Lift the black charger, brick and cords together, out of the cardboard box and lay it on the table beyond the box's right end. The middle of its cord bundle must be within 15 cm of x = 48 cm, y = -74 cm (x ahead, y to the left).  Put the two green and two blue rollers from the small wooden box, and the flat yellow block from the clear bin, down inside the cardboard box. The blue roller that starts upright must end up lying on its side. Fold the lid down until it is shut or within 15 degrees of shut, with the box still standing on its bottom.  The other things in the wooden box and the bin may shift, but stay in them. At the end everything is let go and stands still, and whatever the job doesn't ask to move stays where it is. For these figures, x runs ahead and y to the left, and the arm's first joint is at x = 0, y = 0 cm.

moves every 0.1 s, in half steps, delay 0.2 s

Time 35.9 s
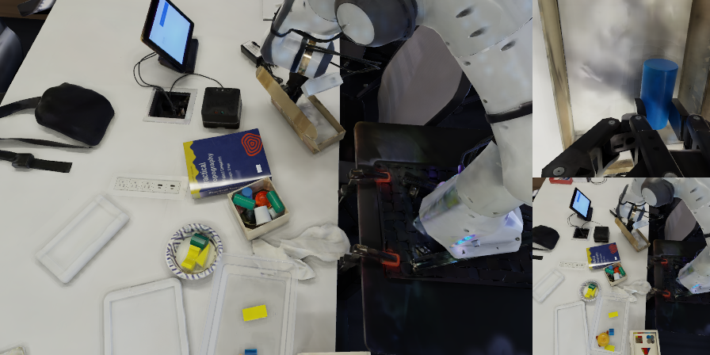C562 R522727445482598500417485447028e548575374

R497506505
hold
hold
hold
hold
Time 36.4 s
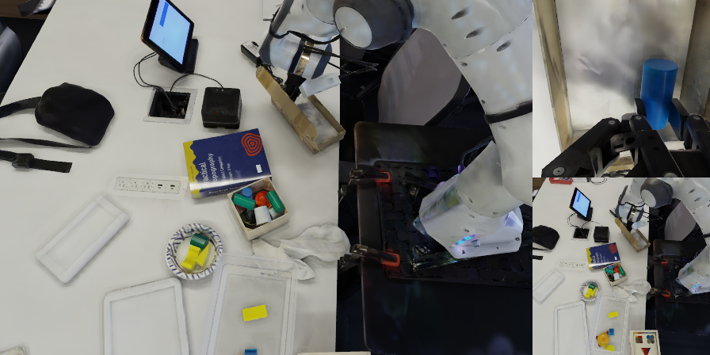C562 R520728447481598501417485447028e548577375

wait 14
R501498498500500500514
R501498498500500500514
R501498498500500500514
R501498498500500500507
hold
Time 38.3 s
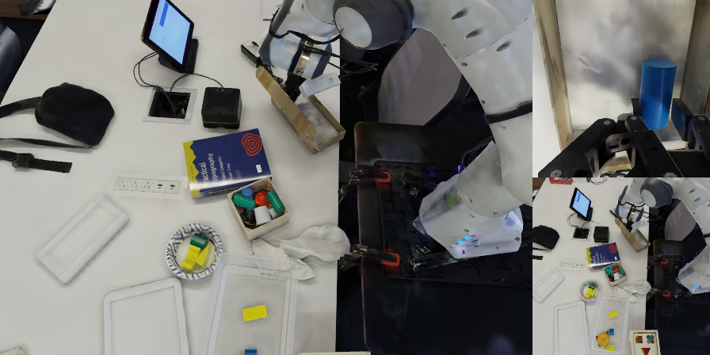C562 R520728447481598502417485447038e548576375

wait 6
R501474498
R501450498
R501412498
R503382495
R511360479497488496500
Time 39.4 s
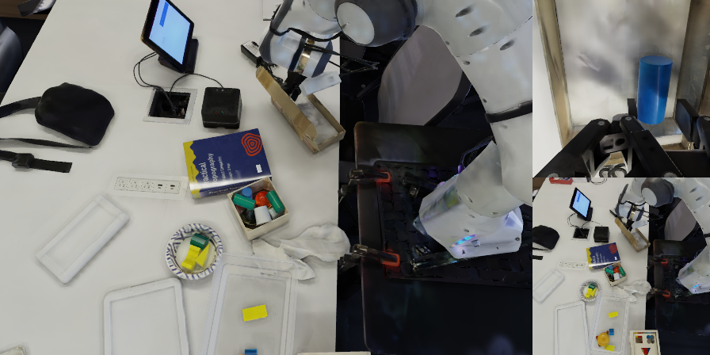C562 R520724447480598503417484447042e550571373

R515350458494478495500
R524350436495468493507
R529350421493460492507
R530362405493454492510
R530370398495448493505
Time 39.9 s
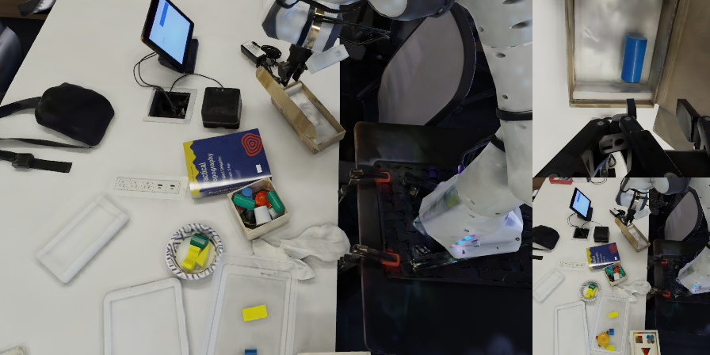C562 R520701445480598503424486437046e554556365

R523386384497446492509
R516400373497446492505
R507424373496452494508
R503444380498458495505
R504458392498464495500
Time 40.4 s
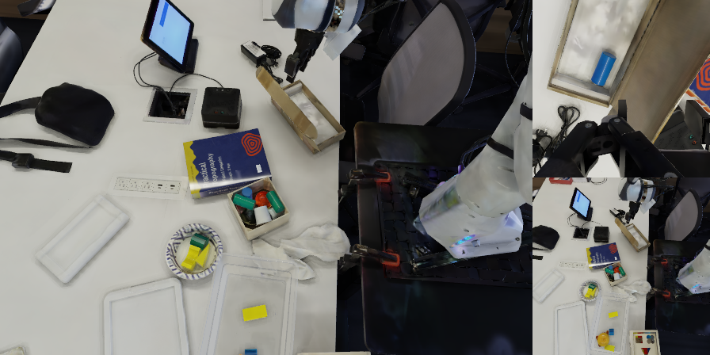C562 R521680428484599497447489416058e566537352

R508470428500474496500
R504478435503476495500
R500482435505476496500
R495486426505472494500
R495488444505480496500
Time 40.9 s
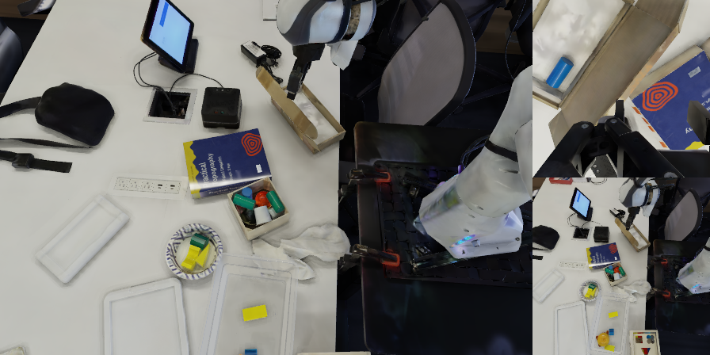C562 R520674408486599492466488407062e577529344

R492492442505480496509
R489496438505478496509
R484500426506474496506
R486500444506480496500
R485506441506478496500
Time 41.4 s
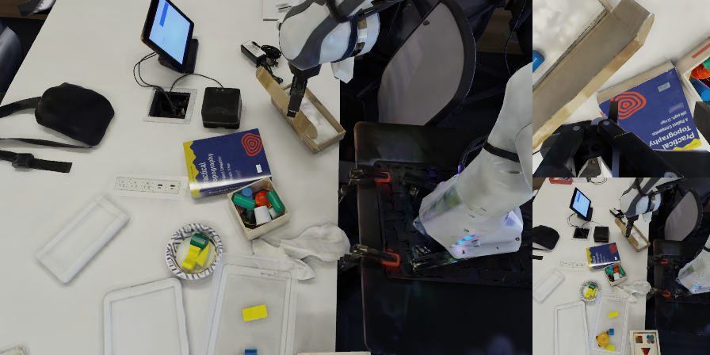C562 R518673394489599491482489402072e581526340

R484514440506476496500
R481520432506472496500
R483516449505476498500
R483526451505476498500
R480534452505474498500
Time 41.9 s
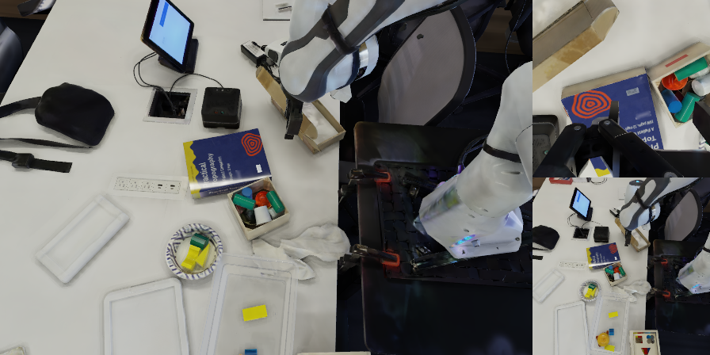C562 R515676377491599491501491400071e581526337

R477544443505472498500
R479542458505478498500
R477550457506478496500
R475558456506478496500
R471564447506474496500
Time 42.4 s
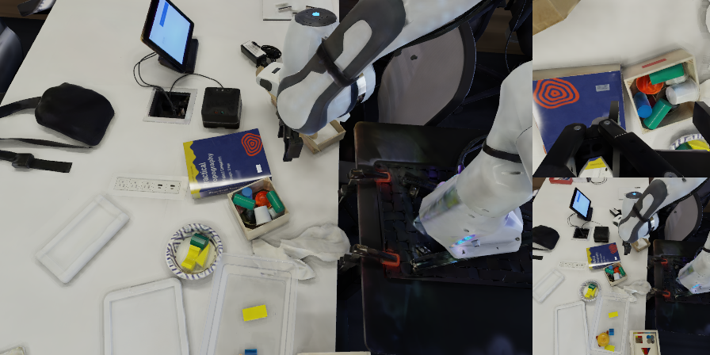C562 R513681366492599491516492402071e578526334

R474556462505480496500
R473562468505482496500
R472564476504484497500
R468566479503486499500
R470564485503488499500
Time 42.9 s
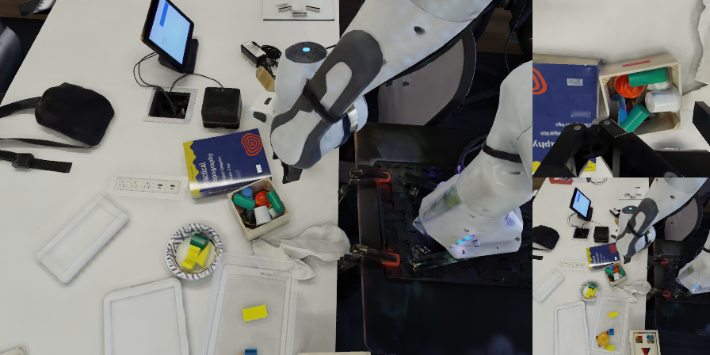C562 R511689356494599492531494405071e570530331

R472558493504492497500
R473552500
R475546505
R476542508
R478540509
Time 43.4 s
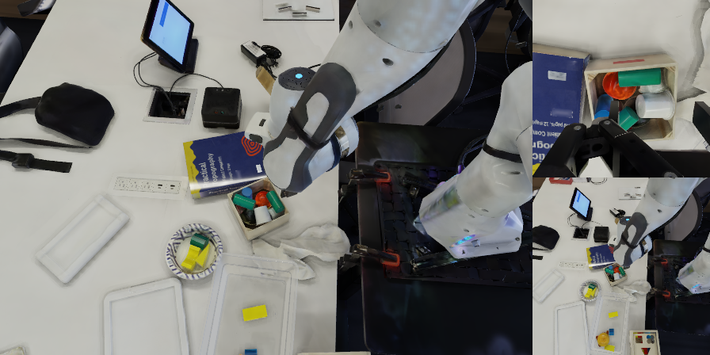C562 R510696351495600493538496408071e562534330

R478538509
R478538509
R478536507
R478532507
R480526508
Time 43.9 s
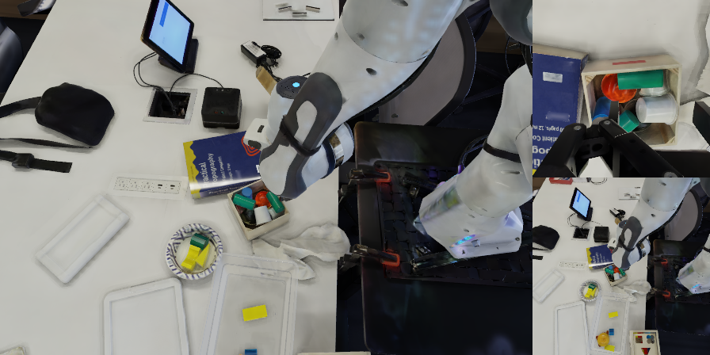C562 R509700350496600494539496408071e558537331

R479522510
R479518510
R479518510
R482518509
R485516508
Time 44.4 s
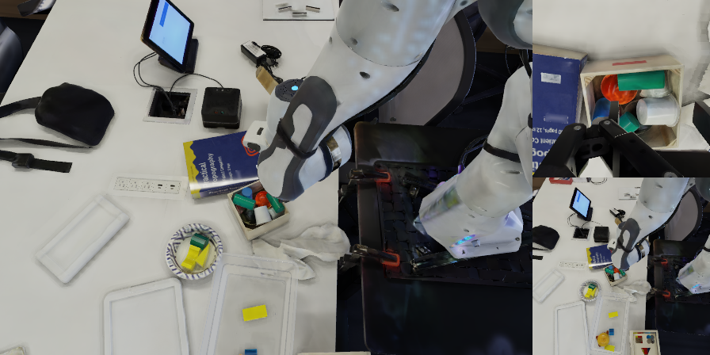C562 R509702350496600494539496408071e557539332

R491514504
R495508502
hold
hold
R501494498
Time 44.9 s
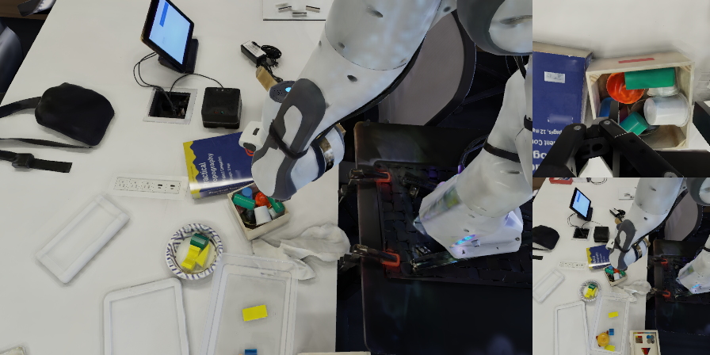C562 R507704351496600494538496407071e554541333

R502494496
R502494496
R502494496
R502494496
R502494496
R502494496
R504494497
R504496497
R504496497
R505498498
R505498498
R505498498
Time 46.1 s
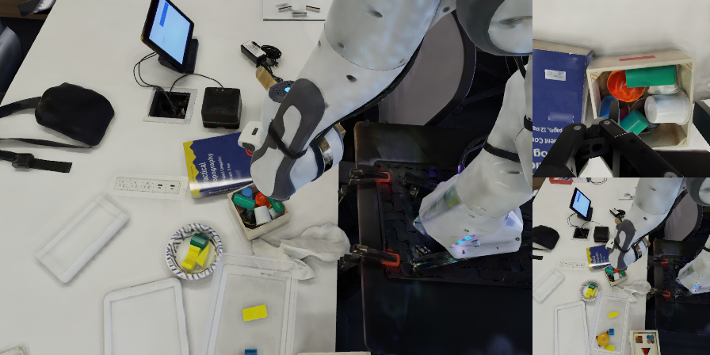C562 R506704351495600494538496407071e554541333

R503500499
hold
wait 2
R500520500
R501538498
R501558498499500502500
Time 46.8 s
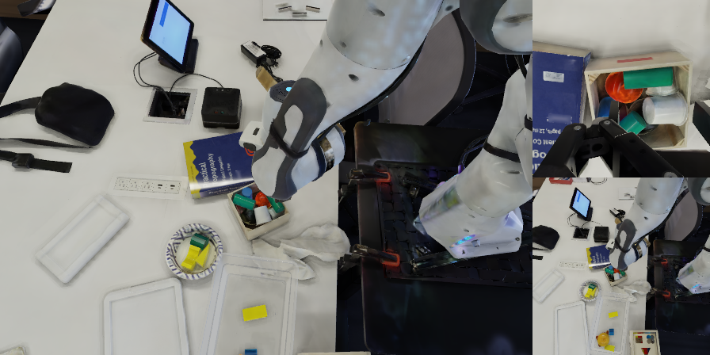C562 R507704351496600493537495407071e554541333

R499574506
R495566513
R490564515
R485560512
R484548510
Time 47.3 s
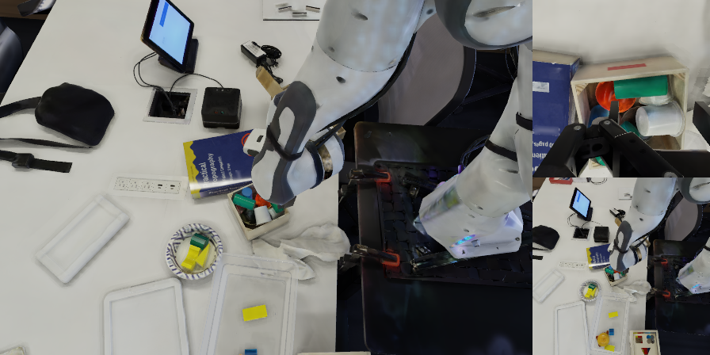C562 R509710349496600491537493407071e551544337

R485548508
R485548508
R486546509
R488542510
R488540510
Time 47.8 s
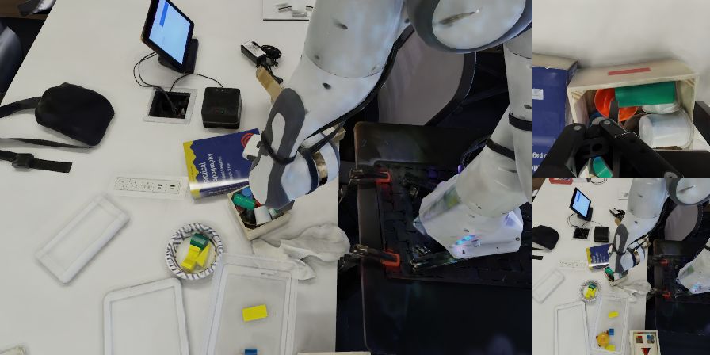C562 R508715349496600491537493407071e548549341

R488540510
R488540510
R488542510
R488536510
R488532510
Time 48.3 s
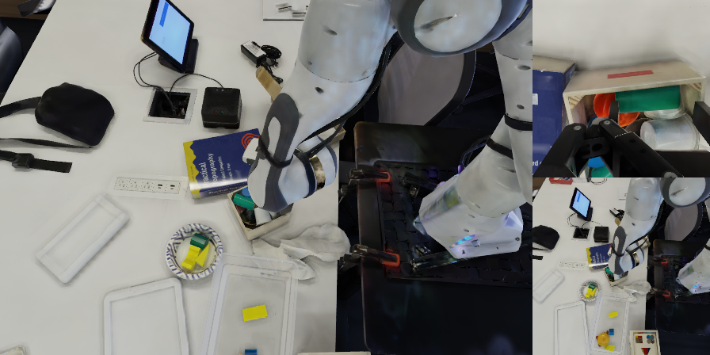C562 R508719349496600491537493407071e545553343

R488526510
R490522511
R491522509
R491522509
R494520508
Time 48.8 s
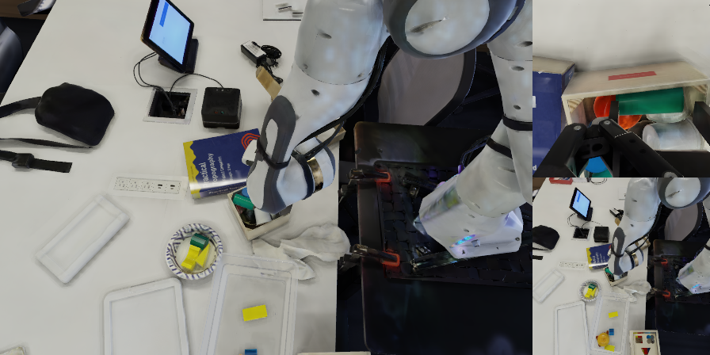C562 R507720349496600491537494407071e544554344

R495516504
R498510504
hold
hold
R498494499
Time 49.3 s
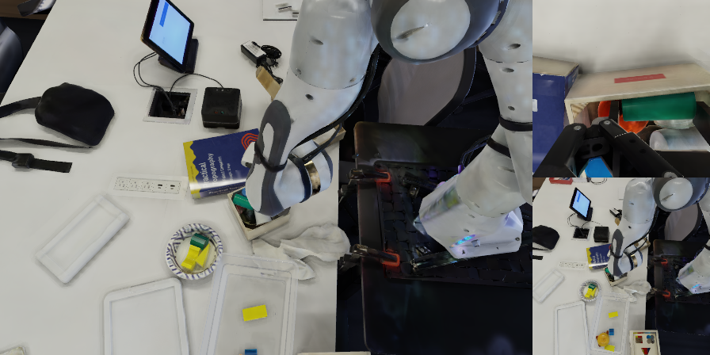C562 R507723350495600493537495407071e543557345

R500494500
R501494498
R503494499
R503494499
R503494499
R503494499
R503494499
R503494499
R503494499
R504496497
R504496497
R504498497
hold
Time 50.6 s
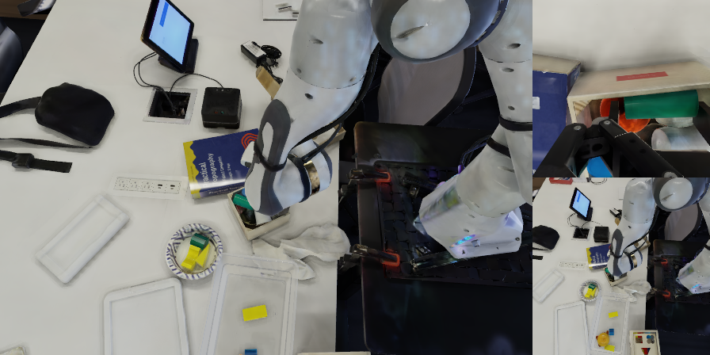C562 R506723350495600493537496407071e543557345

hold
hold
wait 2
R499502497500502500460
R499502497500502500460
R498502499500502500460
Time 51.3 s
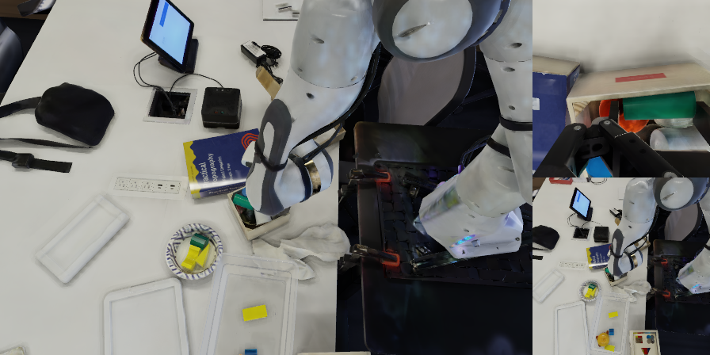C562 R507723350495600493537496407069e543557345

R500502500500502500460
R500502500500502500460
R500502500500500500460
hold
hold
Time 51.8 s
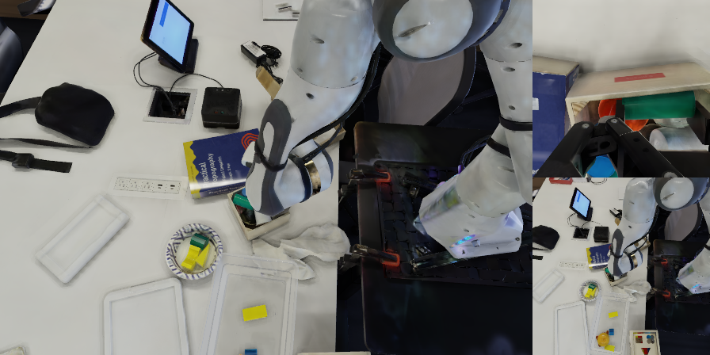C562 R507723350495600493537495407061e543556344

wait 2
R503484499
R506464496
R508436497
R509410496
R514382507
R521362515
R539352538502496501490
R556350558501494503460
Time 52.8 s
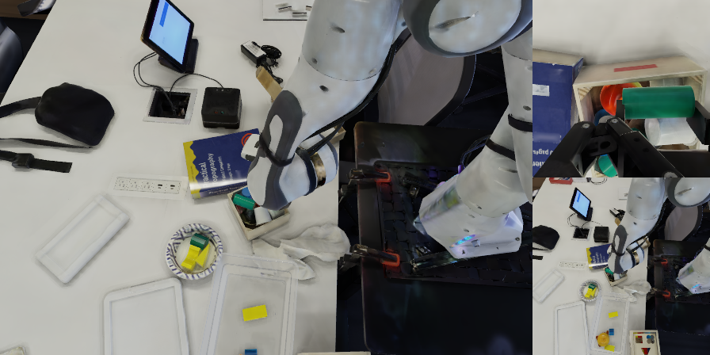C562 R507713350494600493537496407057e549548339

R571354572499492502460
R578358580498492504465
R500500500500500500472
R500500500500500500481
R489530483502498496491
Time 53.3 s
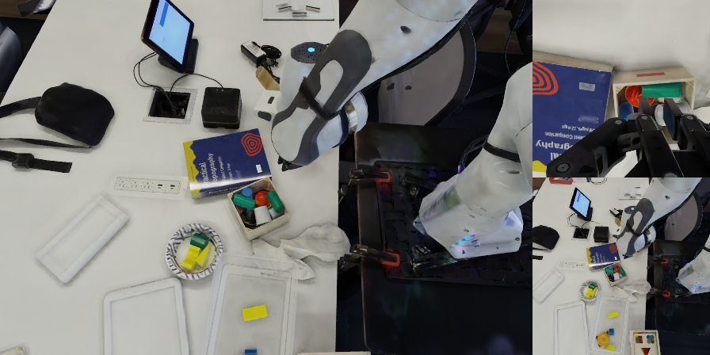C562 R514689363493600494539498408014e568531334

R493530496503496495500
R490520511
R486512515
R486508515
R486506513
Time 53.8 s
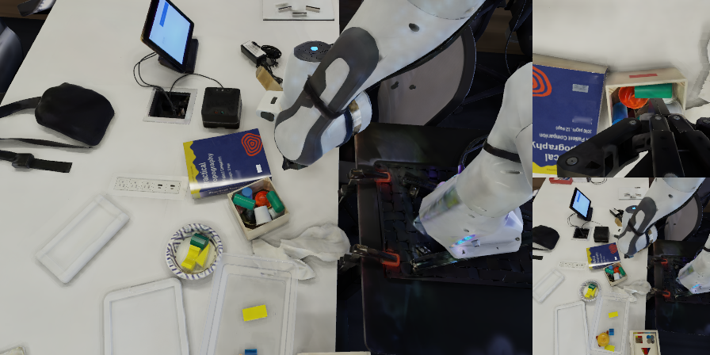C562 R515690360494600493539496408000e570530334

R489506512
R495506511
R498504508
R500502504
hold
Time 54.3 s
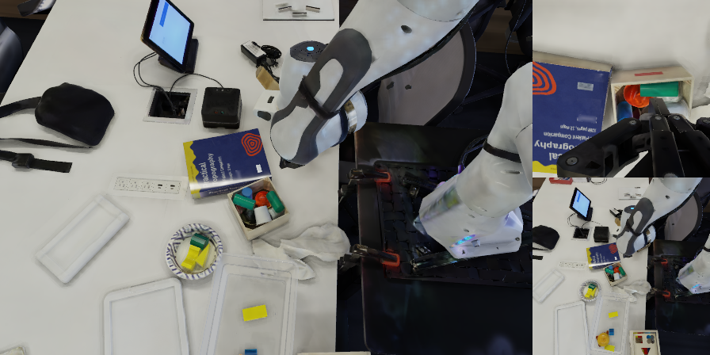C562 R513691362494600494539497408000e568531334

hold
hold
hold
R494518490495498502523
R487538482489498503523
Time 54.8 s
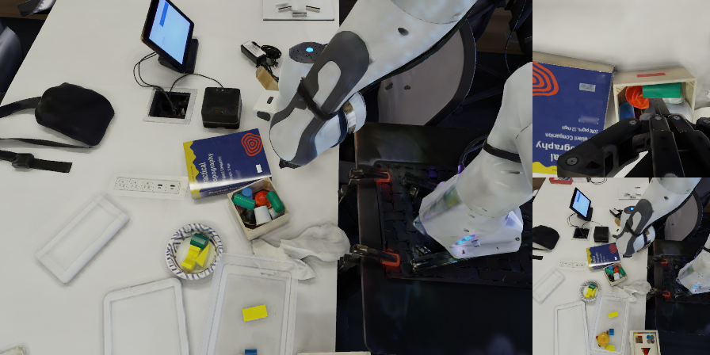C562 R513691362494600495539497408000e567532334

R481556477485496503540
R479564480485494503539
R478562486486494502530
R479552489487496503521
R480540490489496503533
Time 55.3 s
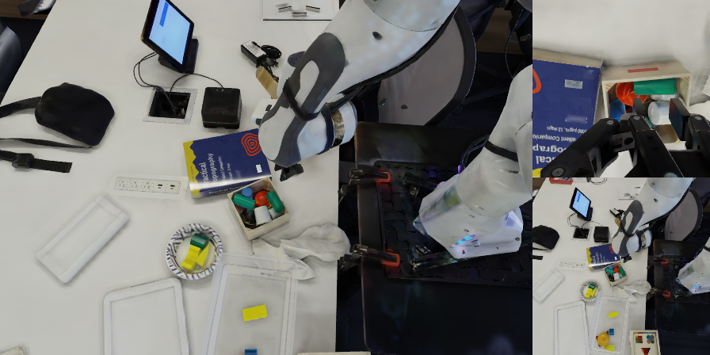C562 R511697358493599488540492409035e563535337

R480532490489496503524
R482524491491498504521
R485522490491498504514
R486520488491498504506
R488520489492498503500
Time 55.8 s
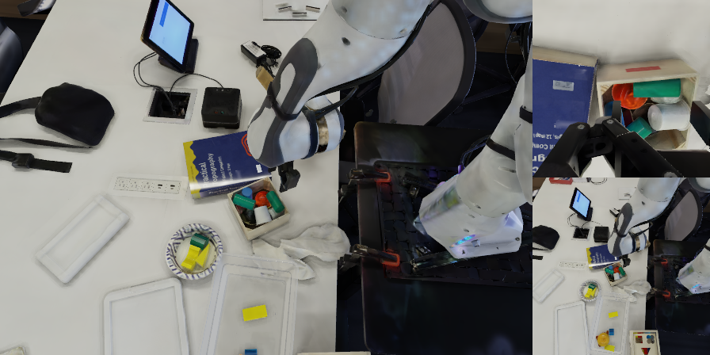C562 R509704357492598484541488410070e557540341

R488518492492498503500
R490512493494498504500
R491506495494498504500
R491502495494498504500
R493500496
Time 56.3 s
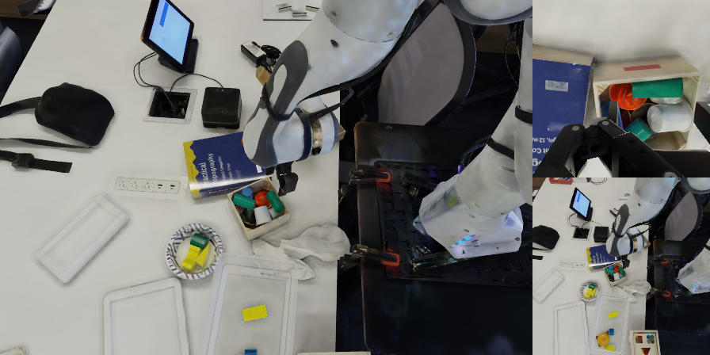C562 R508707356492598481542486410073e555543343

R494498495
R496498495
R497500496
R498500495
R500500496
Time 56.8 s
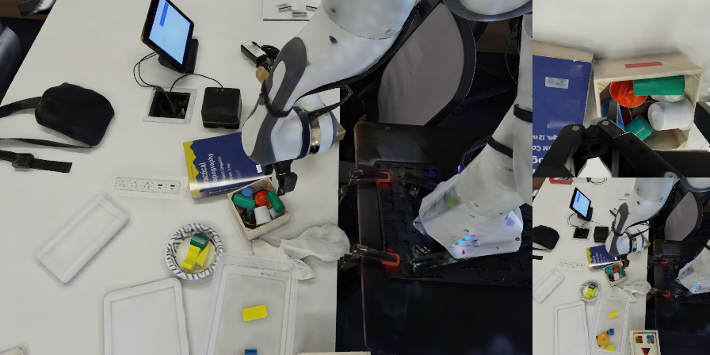C562 R507707356491598480543486411073e555543345

hold
hold
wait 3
R501518489
R502536479498502499500
R500550478
